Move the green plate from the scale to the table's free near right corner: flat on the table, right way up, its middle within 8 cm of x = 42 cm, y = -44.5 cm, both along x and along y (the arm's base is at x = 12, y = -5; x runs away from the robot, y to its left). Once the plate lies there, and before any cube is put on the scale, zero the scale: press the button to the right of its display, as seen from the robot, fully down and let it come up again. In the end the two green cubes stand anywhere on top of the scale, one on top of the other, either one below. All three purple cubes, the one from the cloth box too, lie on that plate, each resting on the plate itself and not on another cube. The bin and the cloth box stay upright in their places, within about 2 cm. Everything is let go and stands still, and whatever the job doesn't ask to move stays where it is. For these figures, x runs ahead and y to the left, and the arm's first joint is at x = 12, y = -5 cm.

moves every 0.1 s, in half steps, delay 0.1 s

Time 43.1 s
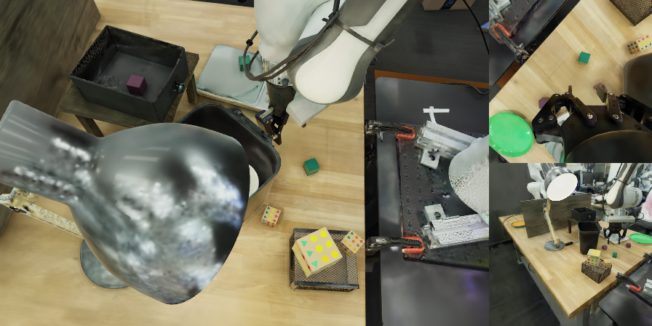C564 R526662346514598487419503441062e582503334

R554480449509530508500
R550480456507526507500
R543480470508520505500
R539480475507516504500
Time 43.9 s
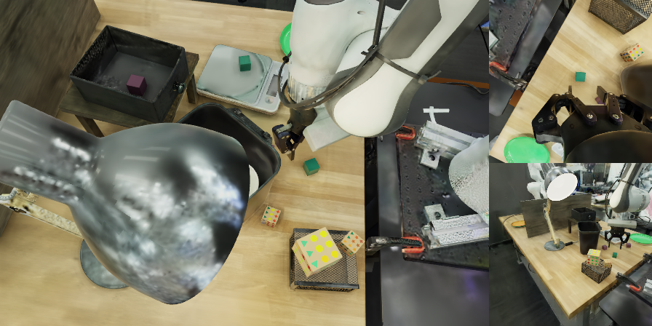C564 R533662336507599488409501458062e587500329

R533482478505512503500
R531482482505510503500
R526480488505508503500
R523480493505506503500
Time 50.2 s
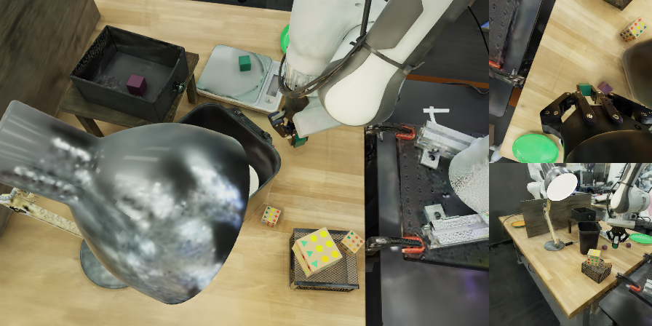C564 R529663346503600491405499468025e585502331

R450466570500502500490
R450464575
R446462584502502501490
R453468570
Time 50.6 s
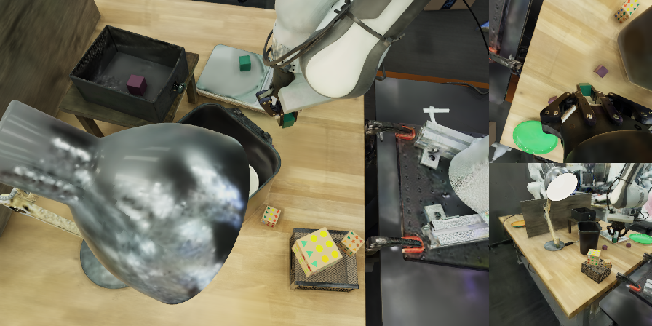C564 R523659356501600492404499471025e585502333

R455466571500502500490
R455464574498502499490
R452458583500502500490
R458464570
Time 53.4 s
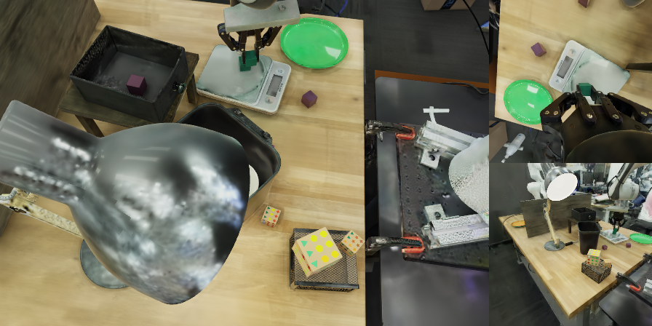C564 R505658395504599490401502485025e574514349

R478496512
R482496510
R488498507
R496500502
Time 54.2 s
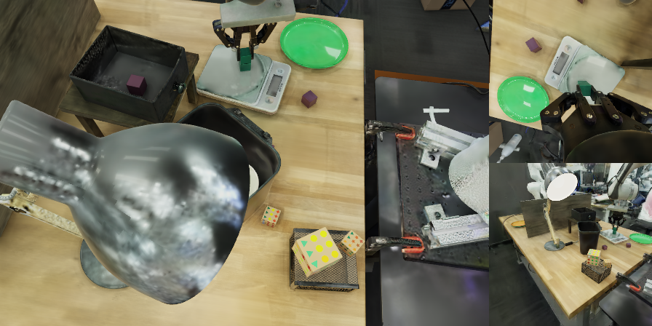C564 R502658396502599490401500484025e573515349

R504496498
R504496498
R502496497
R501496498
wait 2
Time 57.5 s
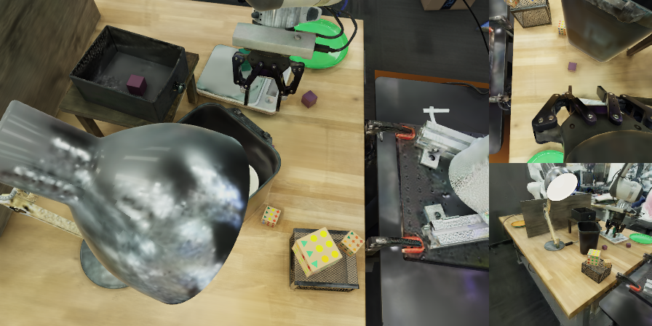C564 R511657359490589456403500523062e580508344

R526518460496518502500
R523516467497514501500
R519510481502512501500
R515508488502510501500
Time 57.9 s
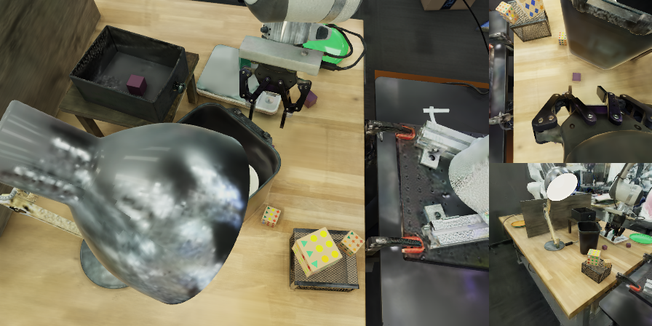C564 R513659351486587452405501530062e581507343

R515508491503508502500
R515508491503508502500
R514510492503508502500
R514510492503508499500
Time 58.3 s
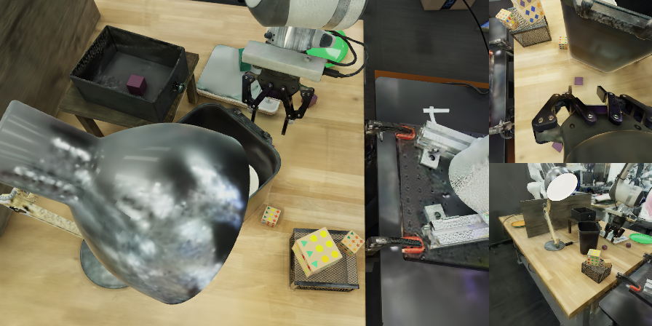C564 R514659348484585450406501533062e581507343

R516510494503508499500
R514508497504508500500
R513508501504506500500
R512506508507504500500
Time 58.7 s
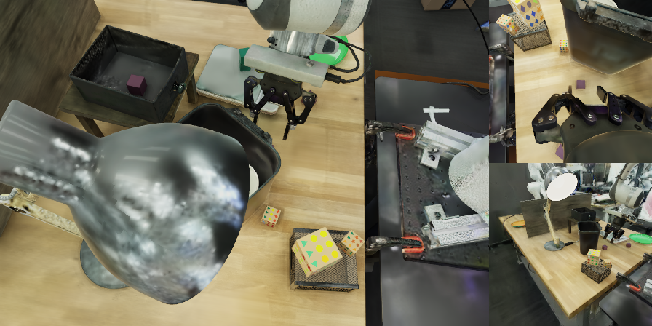C564 R515660345482584449407502536062e581507343

R511506509507504500500
R510506511507504500500
R510506511507504500500
R509504508506502499500
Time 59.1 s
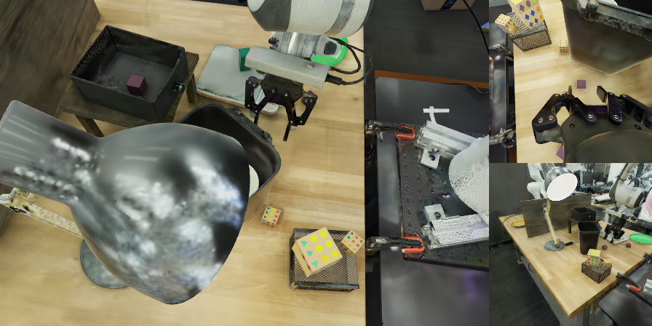C564 R515660345482585450407501537062e581507343

R507502504
hold
hold
hold
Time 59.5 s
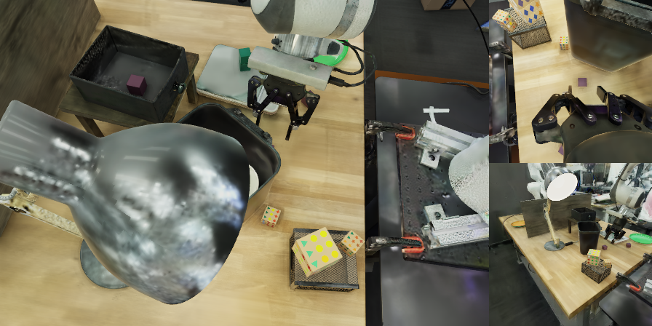C564 R516661346481586452407501537062e581507343

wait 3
R495520490500496500500
R488542478500494500500
R487556473500494500500
R484568469
R483562475
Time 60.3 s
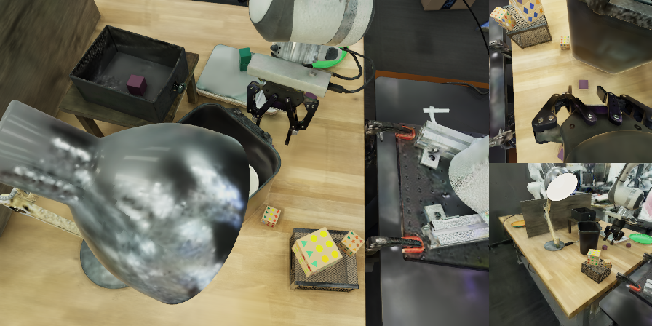C564 R516663343482586452407501536062e580508343

R480552483
R479536492
R481526497
R481520500
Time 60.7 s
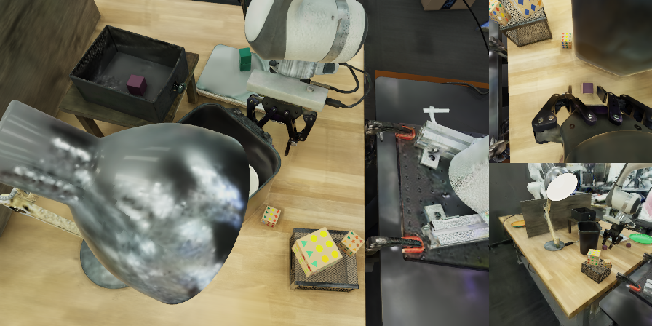C564 R516668341483586452406501535062e576511345

R481516500
R484516499499498502460
R484516499499498502460
R487516499499498502460
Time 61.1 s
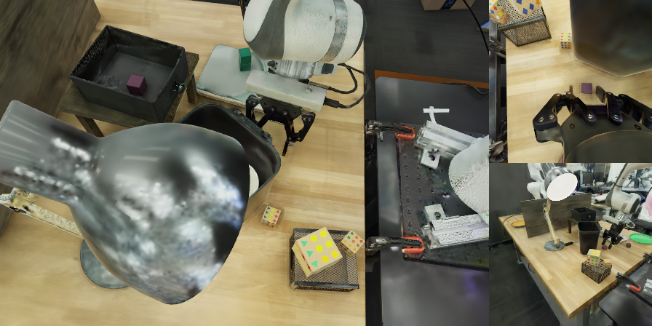C564 R515669341483586452406501535053e576511346

R491514499500500500460
R496510502500500500463
R500504504500500500473
R502504504500500500475
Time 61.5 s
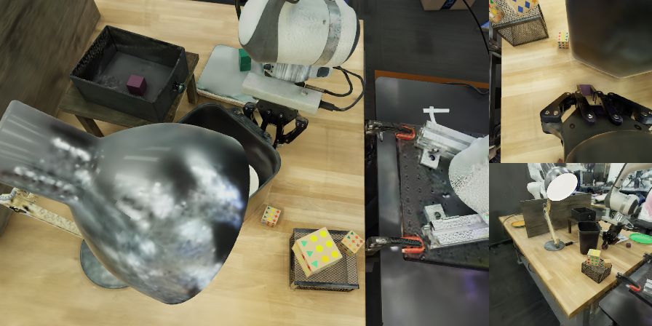C564 R513670340483586451406500534025e574513346

R503504502500500500475
R503504502500500500475
R503504502
R503504502
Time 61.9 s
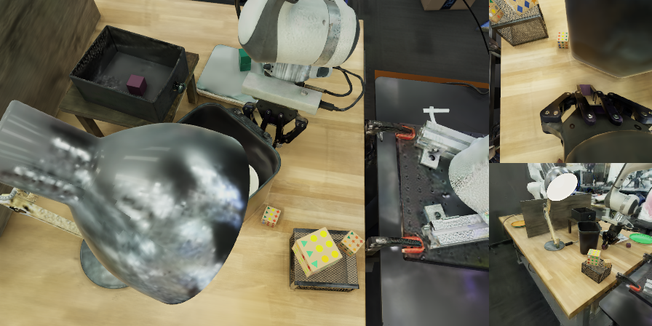C564 R513670340482586451406500534025e574513346

R503504502
R503504502
R509486513
R512468522501496498490
R520458536501480498490
R526446541498464499490
R536440551497454498490
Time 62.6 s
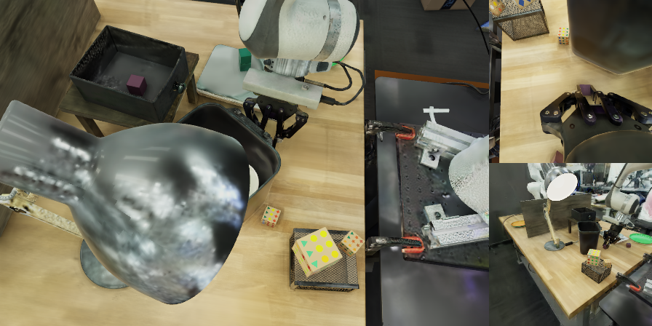C564 R514670344485586452404499530025e575512346

R542438560497450498490
R553444569497452498490
R558450573497456498490
R557456570497462498490
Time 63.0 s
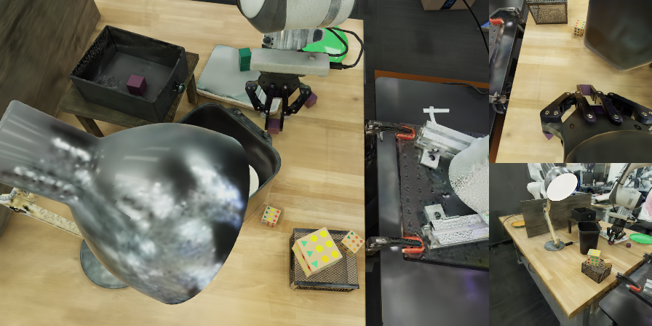C564 R518665354496586450400499507025e577511347

R561460572497464498490
R561462575495466497490
R562464578496466495490
R550470556496476495490
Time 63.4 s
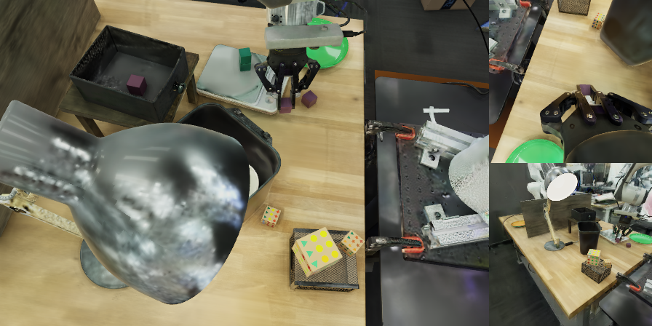C564 R525662366505587450401499489025e579511350

R549474557496476495490
R552480559496474495490
R559482571496472495490
R563482580496470495490
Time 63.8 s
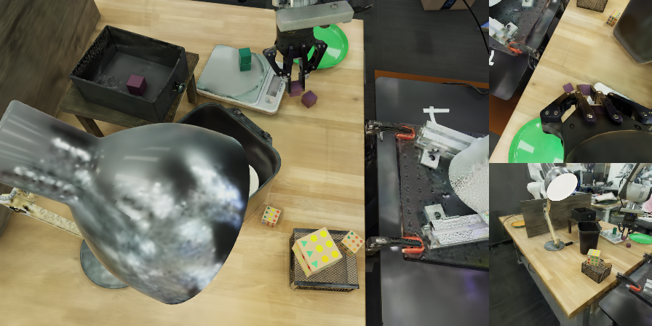C564 R532660377511587452403499476025e580512353

R564482586496470495490
R564482586496470495490
R548484559494478494490
R548486559494476494490
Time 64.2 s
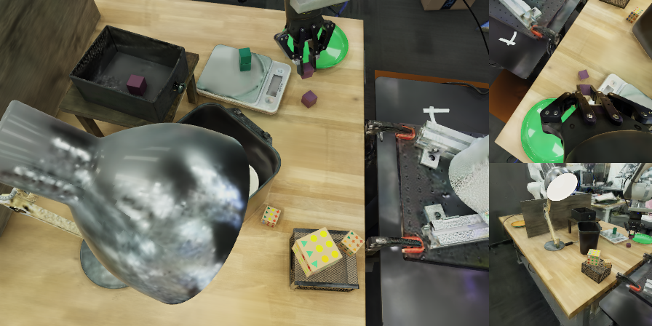C564 R538659388517587454407499464025e581514356

R552488564496472495490
R558488577497468493490
R549486560497476493490
R550490563497472493490
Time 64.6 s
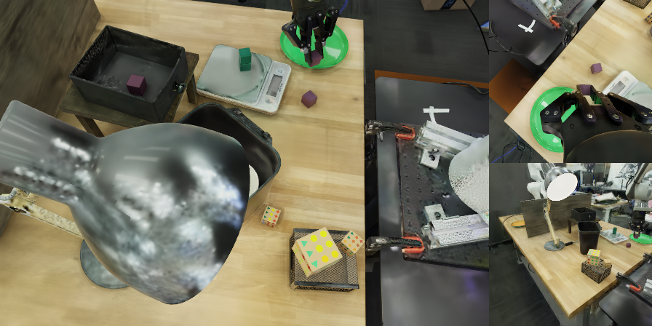C564 R544660398523587456412499452025e580516359

R552492567496466495490
R549492560497468493490
R549498557495464492490
R547502553495462492490
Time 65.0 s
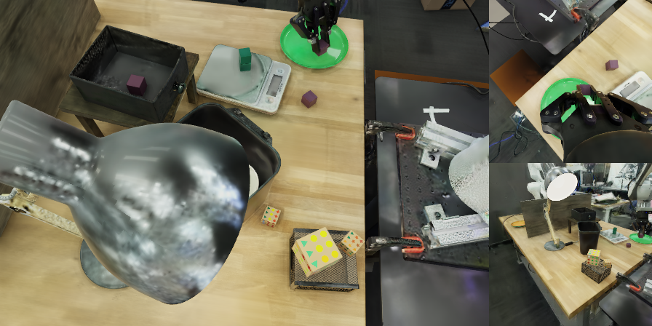C564 R549661407529587461420500440025e579519362

R540502542497466493490
R533508533497466493490
R529510525497466493490
R524510522499466494490
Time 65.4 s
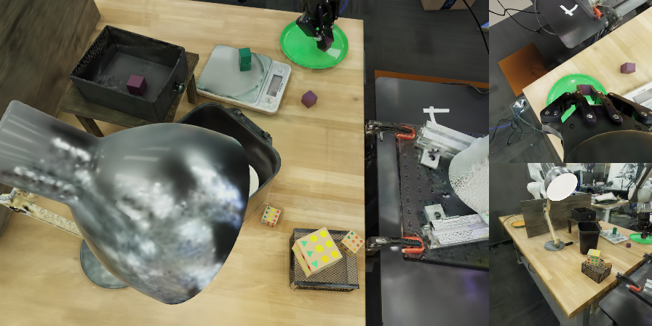C564 R553664412537586466432500427025e578522364

R517504518500476496490
R511504512501484498490
R508504510501492498490
R508506510502494497490
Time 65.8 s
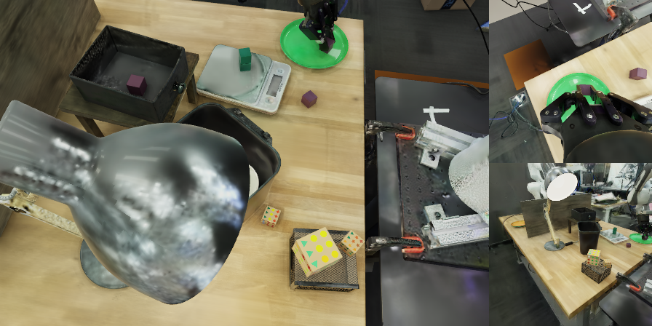C564 R554666413541586469440499420025e577524365

R508508510
R508510510
R506504509
R506498509
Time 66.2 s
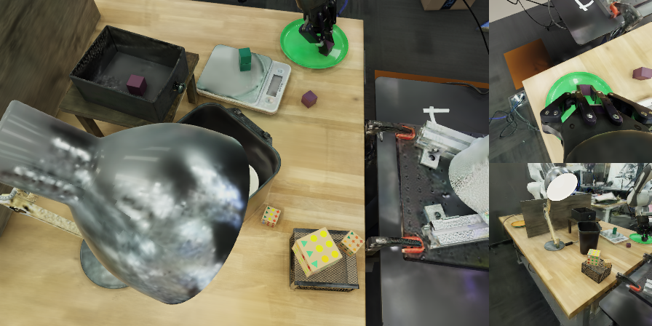C564 R555669414541586469441499419025e576525366

R506498509
R506498509
R507498507
R504498505
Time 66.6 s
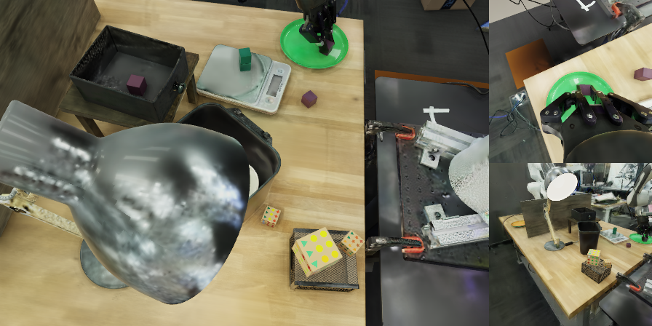C564 R555669414543585470443500418025e576525366

R503498502
hold
hold
hold
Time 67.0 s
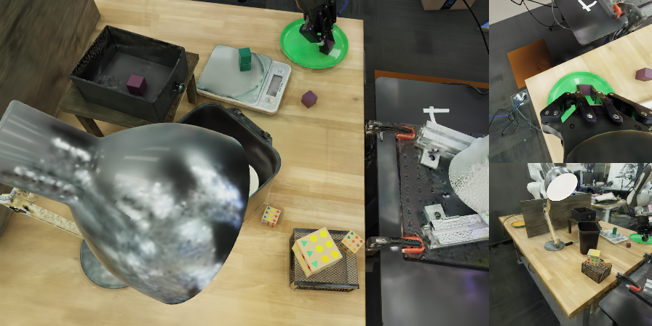C564 R555669415543585471443501418025e576525366

hold
hold
R501498498500502500525
R501498498500502500525
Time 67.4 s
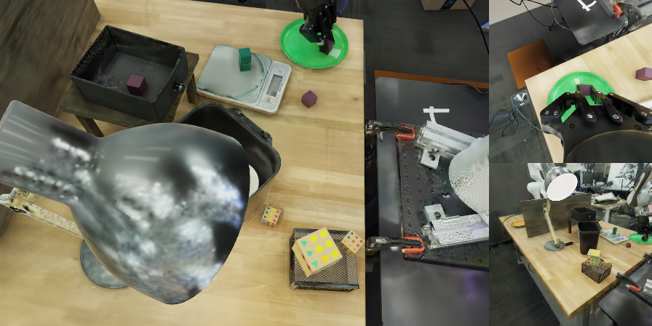C564 R555669415543585471442501418025e576525366

R492482505502502504525
R483464508504504505517
R472456492512510515511
R464450470520518525500
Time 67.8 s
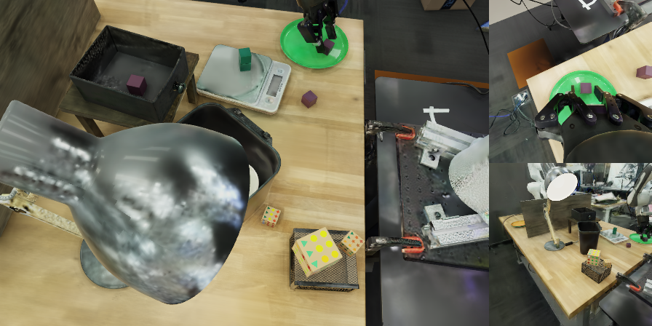C564 R554668416542586472441502419051e577524366

R465452432522522528510
R471454401519522529508
R479458384517520525505
R483462378517518522500
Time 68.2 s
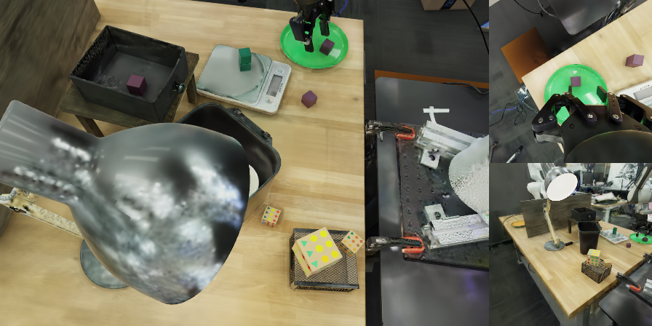C564 R547665412529593479434503425062e580517361

R485466374516516520500
R485470374514514519500
R496474402508510514500
R498474411507510512500
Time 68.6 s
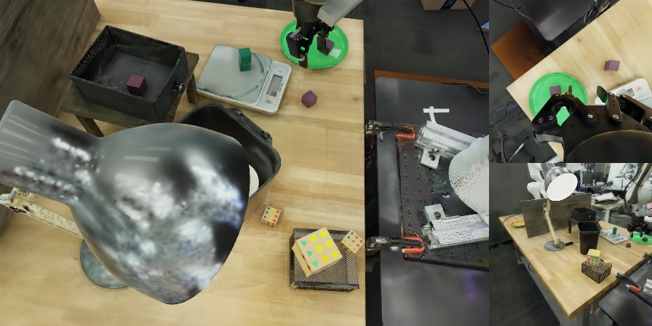C564 R543663398519597485430503429062e583510352

R498476421507510512500
R496480424507510512500
R498480425505508510500
R500480433505508508500
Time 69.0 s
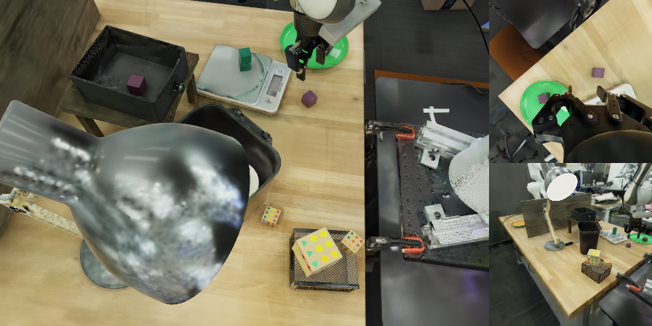C564 R540663389514598488427502432062e585506347

R503480450503506507500
R504480457503506507500
R505482463503506507500
R505482463503506507500
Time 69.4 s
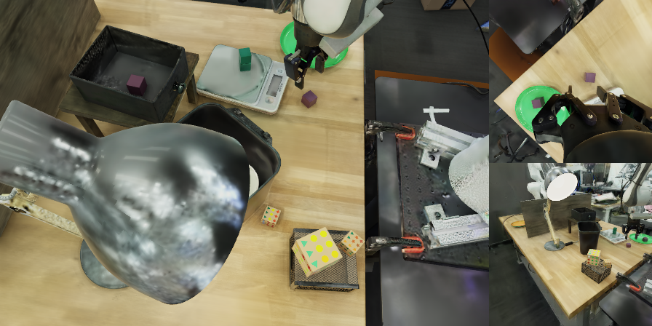C564 R539662383512599490426502433062e586505344

R504482460503506507500
R504482460503506507500
R504482460503506507500
R507482467503506507500
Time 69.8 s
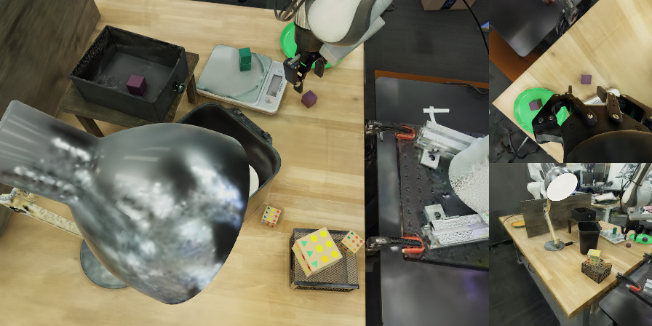C564 R538662380510599491425502434062e586504343

R509482475501504506500
R510482480
R509484482
R509484482
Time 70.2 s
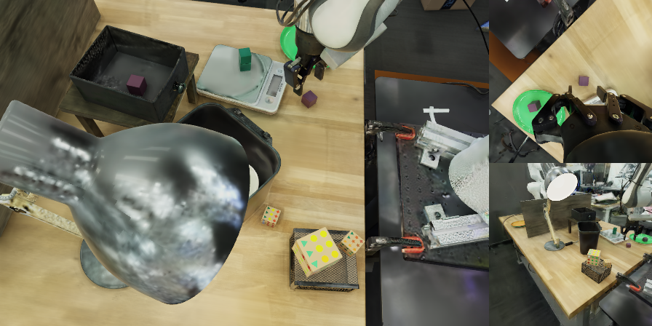C564 R538662379508599492424501435062e587503342

R509484482
R510486485
R506488490
R507492497
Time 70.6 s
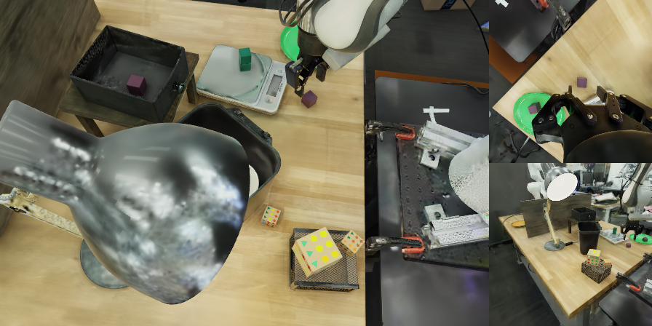C564 R539661377507599492423500436062e588502340

R503498502
R501502506
R500504504
R498504503
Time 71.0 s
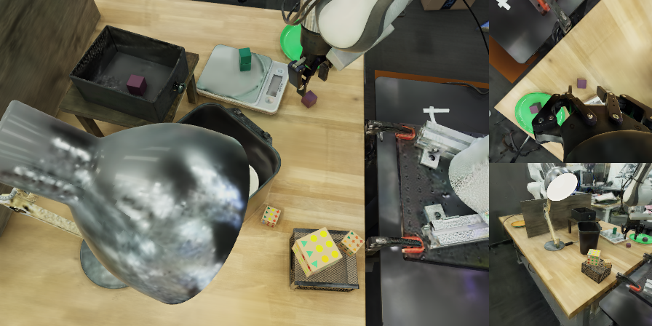C564 R540660376507599492423500436062e590501339

R498504503
R496504502
R496504502
R496504502
R496504502
R496504502
R496504502
R496504502
R499504502
hold
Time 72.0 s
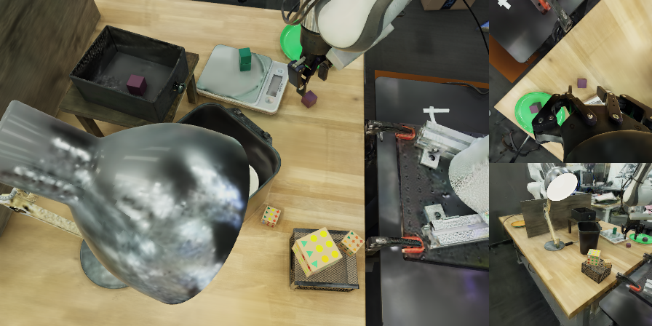C564 R539660376507599492424500436062e589502339

hold
hold
hold
hold
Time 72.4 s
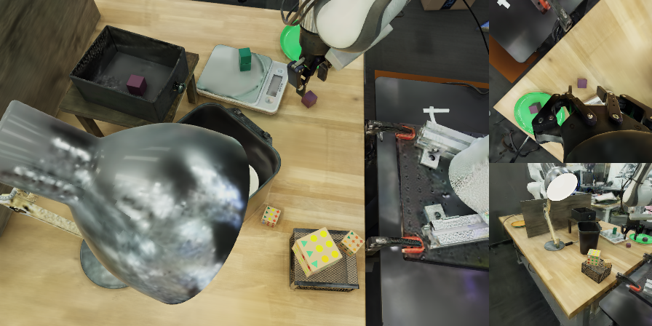C564 R539660376507599492424500436062e588502340

R502522497
R503546492500502500500
R504560490
R504568490
R503556492
R499540494
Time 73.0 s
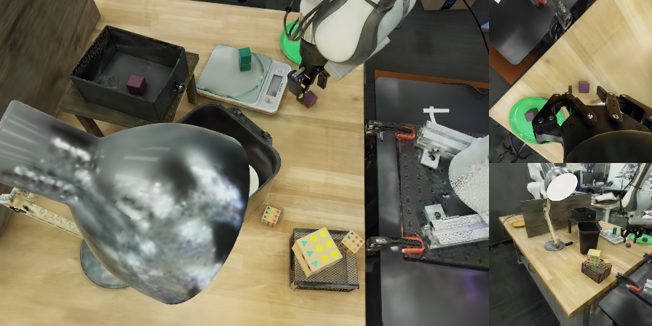C564 R541667376507599492423500436062e584505343

R495522497
R492508497
R492502497
R493498496
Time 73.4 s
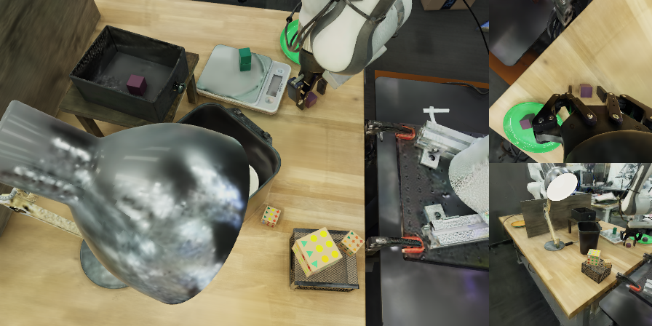C564 R541672376507599492423501436062e581508345

R495498497500500500460
R496500495500500500460
R496500495500500500460
R498500496500500500460
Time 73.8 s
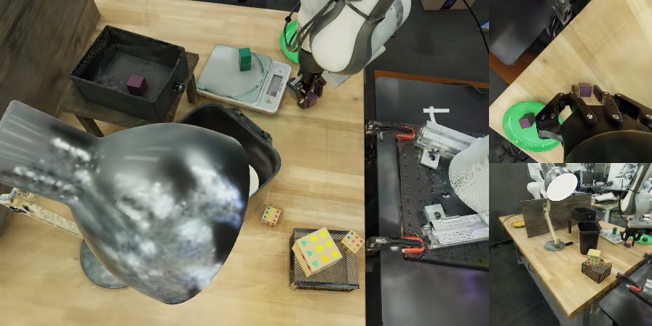C564 R540671375507599492423501436042e581508345

R499500497500502500463
R500500500500502500473
R501500498500502500475
R501500498500502500475
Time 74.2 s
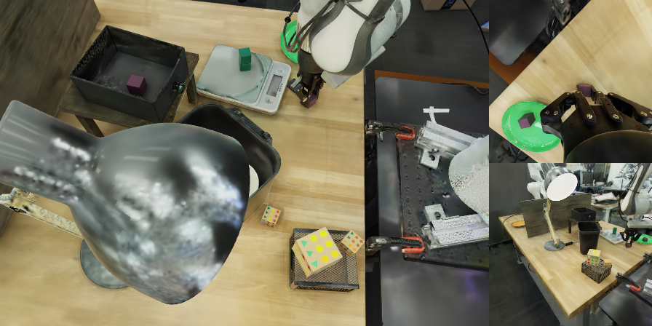C564 R540671375507599492423500436025e581508345

R501500498500500500475
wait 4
R498472503
R496446507
R496432533
R499422557
R503422578
R509440568
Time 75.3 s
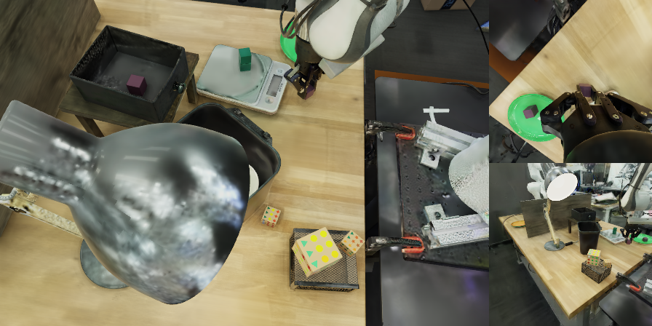C564 R538665379506600493422500437025e584505343

R514456575
R514470582498496496490
R514476594498494496490
R512482581498494496490
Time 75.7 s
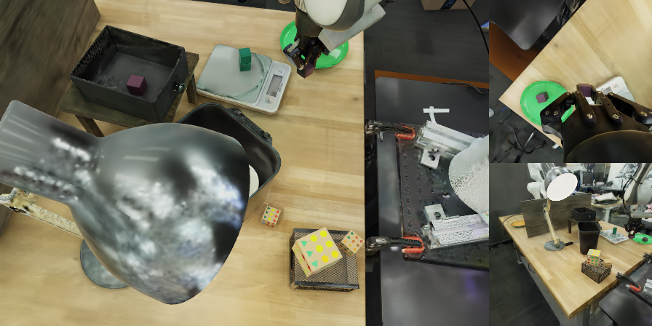C564 R537659390505600493421499439025e587504344

R511492587497494493490
R508502591497494493490
R508508600497494493490
R509510586497494493490
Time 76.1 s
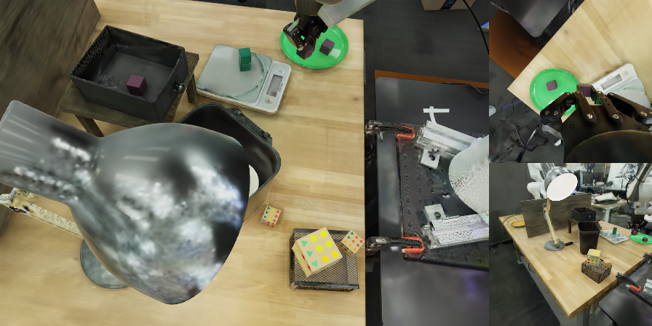C564 R537657403504600493421499439025e587506348

R509524575497494493490
R509534560496492495490
R510538551496492495490
R509536546496494495490
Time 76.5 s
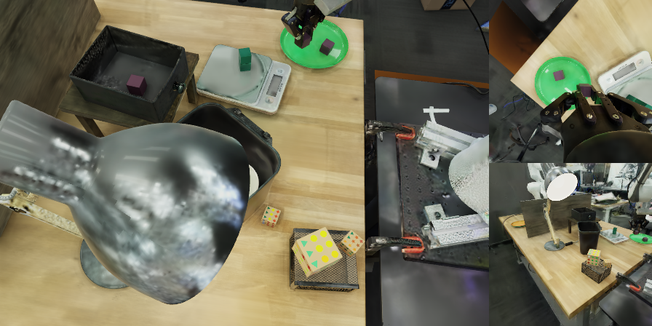C564 R537660411505600493421500439025e585509353

R507530540496494495490
R506520532498494496490
R507516523498494496490
R508516517498494496490
